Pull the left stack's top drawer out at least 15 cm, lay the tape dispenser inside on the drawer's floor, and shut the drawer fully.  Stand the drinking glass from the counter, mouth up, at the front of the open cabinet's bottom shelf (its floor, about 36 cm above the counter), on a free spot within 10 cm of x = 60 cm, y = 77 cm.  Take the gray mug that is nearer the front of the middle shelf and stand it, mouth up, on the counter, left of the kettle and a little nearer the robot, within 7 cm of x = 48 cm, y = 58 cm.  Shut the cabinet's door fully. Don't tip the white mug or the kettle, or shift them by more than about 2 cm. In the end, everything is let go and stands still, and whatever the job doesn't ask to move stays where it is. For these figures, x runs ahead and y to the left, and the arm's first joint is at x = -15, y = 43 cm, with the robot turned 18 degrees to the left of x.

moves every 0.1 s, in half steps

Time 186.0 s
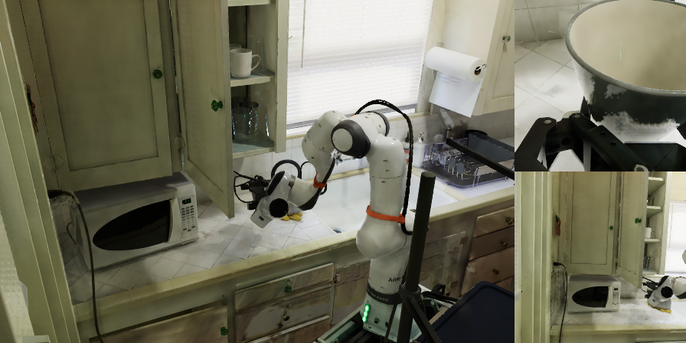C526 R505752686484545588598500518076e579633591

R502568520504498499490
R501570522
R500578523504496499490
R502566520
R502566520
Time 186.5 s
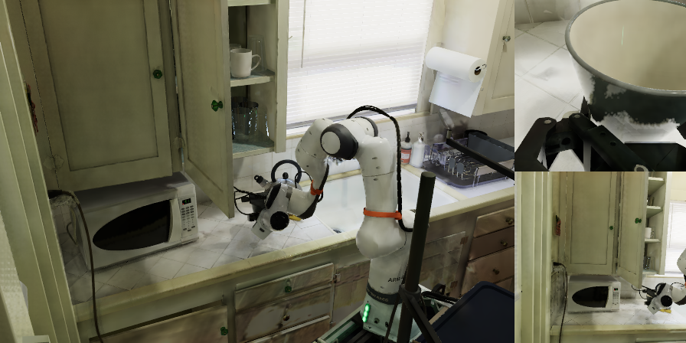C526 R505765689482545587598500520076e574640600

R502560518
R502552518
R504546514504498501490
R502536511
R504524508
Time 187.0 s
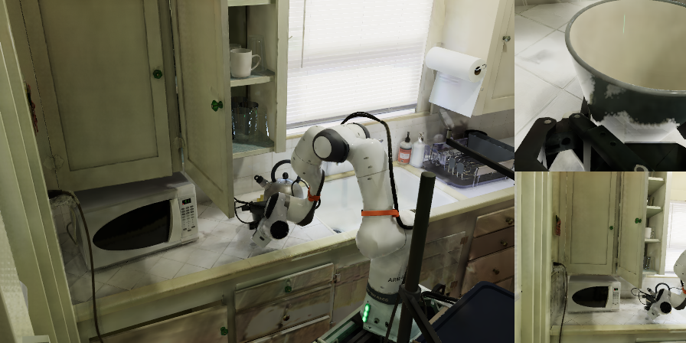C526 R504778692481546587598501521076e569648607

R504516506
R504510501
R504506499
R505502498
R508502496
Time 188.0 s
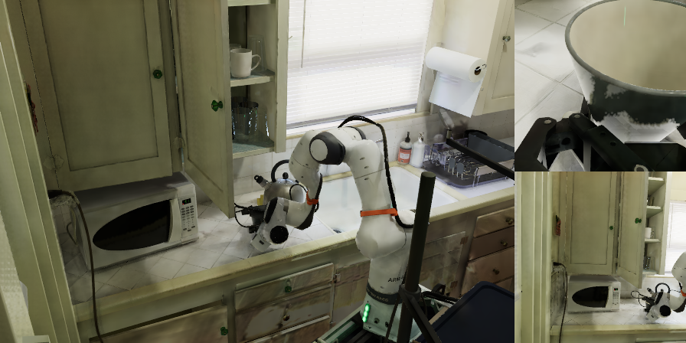C526 R504783694481545587598501521076e567651610

R508504490
R508504490503498499514
R508504490501498498513
R508504488501500498513
R508502490501500498506
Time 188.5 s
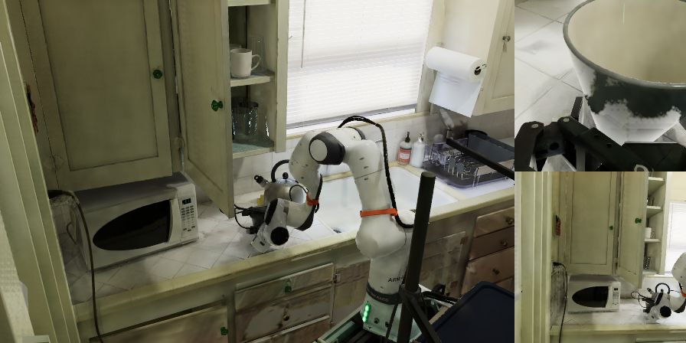C526 R504783694481544588598500521089e567652611

R506498494
R504496495
R503494499
R502494501
R502492501
R502492501
R500492500
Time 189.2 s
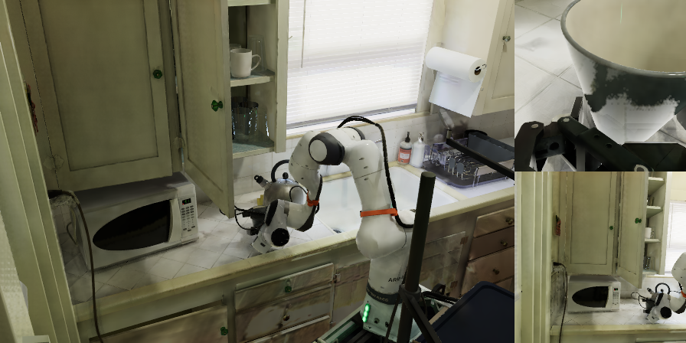C526 R505784693481544588598500521089e567652610

R501494498
R501496498
hold
hold
hold
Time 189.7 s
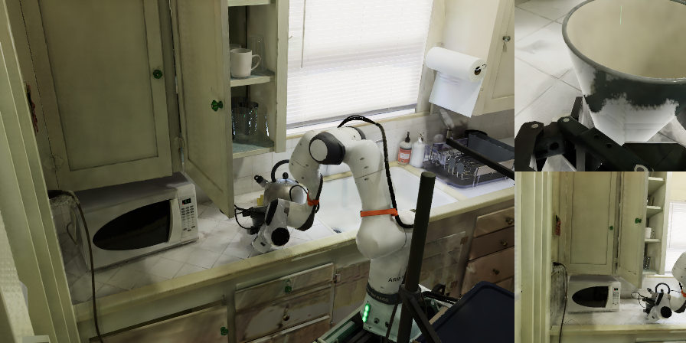C526 R505783693481544588598500521089e567651610

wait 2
R505492472
R513482445
R514478441
R514466429
R515458421
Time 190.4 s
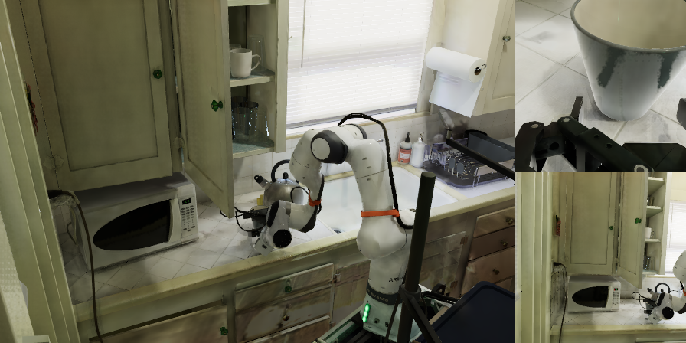C526 R506781684481545587598500522089e567647605

R514462429
R512458424
R509454420
R506450415
R503456431
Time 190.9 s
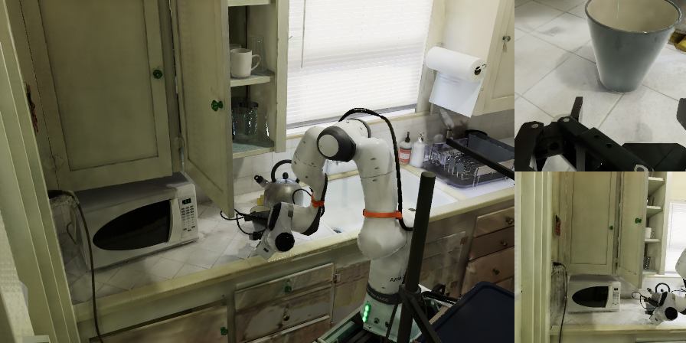C526 R508775670481545587598500521089e570640596

R497456429
R494458426504502501500
R491458418504504499500
R490464433
R482466430507502498460
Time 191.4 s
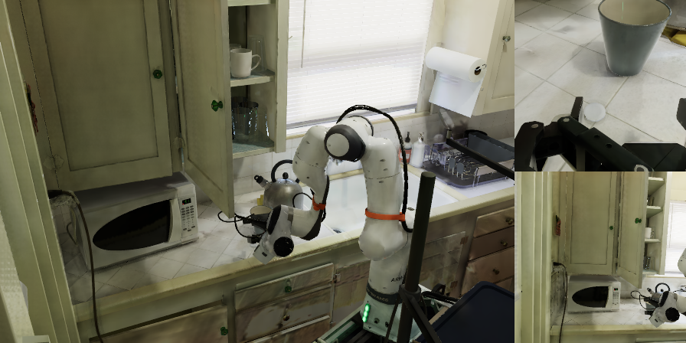C526 R507770656482545588598501520088e571635588

R479468427507502498460
R475470419507504498460
R477474433505502498460
R474474429505502498460
R474472429506504496460
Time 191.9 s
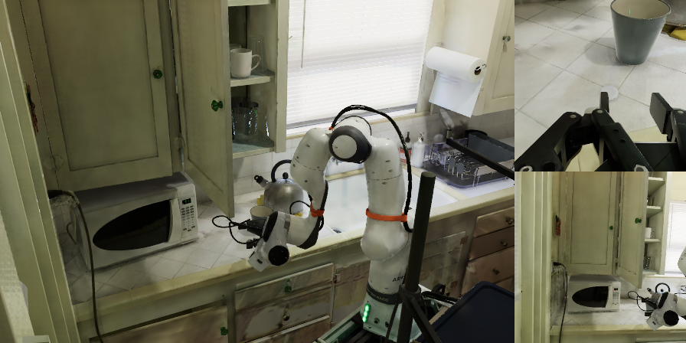C526 R503766642484542589599502517041e571633581

R470472422508504496460
R471476433505502498465
R468476429505502498475
R468476427505504498485
R465472420505504498495
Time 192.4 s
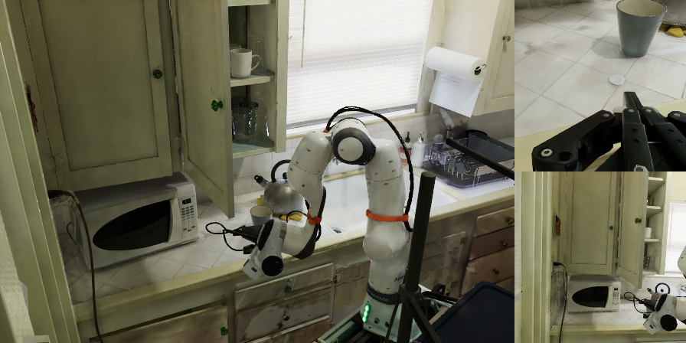C526 R500763628486540591599501514000e569633576

R464476432
R461478429503504497500
R460478427503504497500
R457478417503506497500
R459484429501504496500
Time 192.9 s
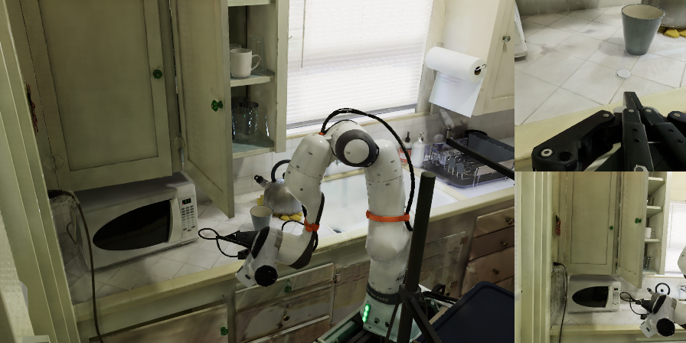C526 R497758616487537592599502513000e568633571

R459488424502506494500
R458490422502506494500
R454490414502508494500
R457496428499506496500
R453490428498506495500
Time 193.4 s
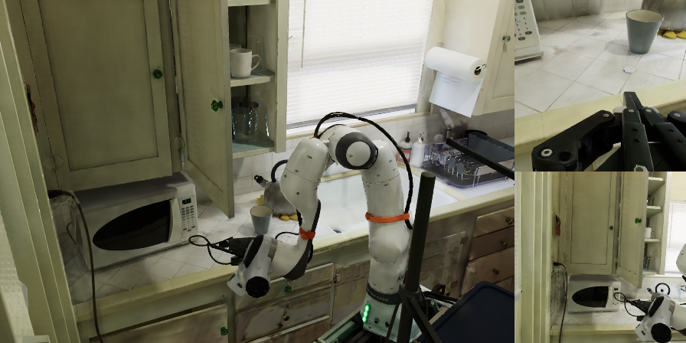C526 R491753600489534593599502511000e565634567

R450484430498506495500
R446474424498506493500
R453482439498506493500
R442466431498506493500
R429450424498506493500
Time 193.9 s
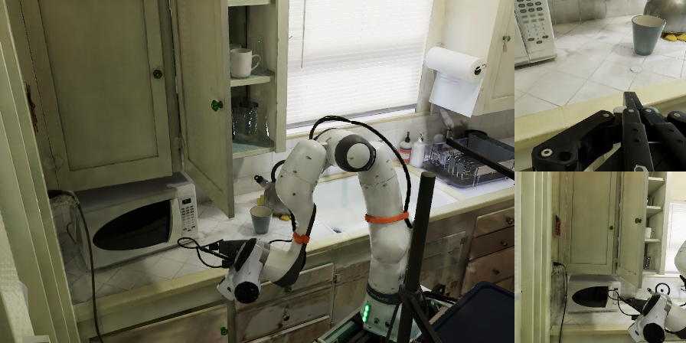C526 R484746589490532594600502509000e562636564

R413428415496506494500
R403412409496504494500
R399404414494504494500
R401404421494506492500
R414402442494506492500
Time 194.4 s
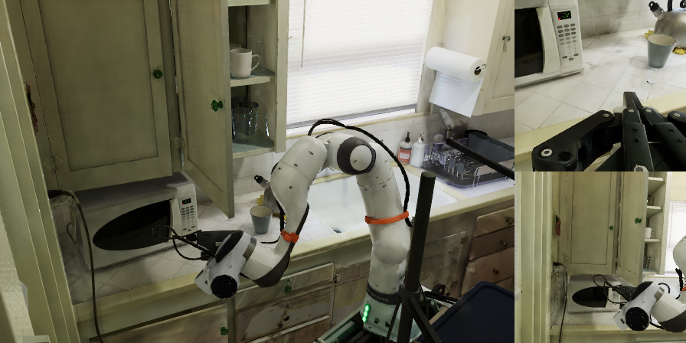C526 R469726574489531594599503510000e561637561

R426402463493506491500
R446394498493506491500
R460384524493506491500
R475372548493506491500
R484360562494506494500
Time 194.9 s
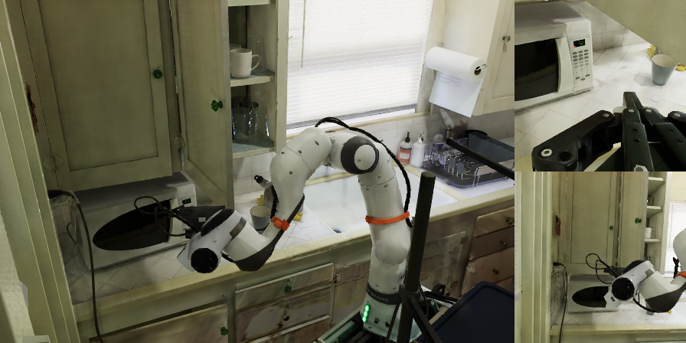C526 R460707574491531594600502509000e562636560

R498364567494504494500
R505374565493502495500e572464494
R524416559491498495500
R540452556493496495500
R558482558495496496500
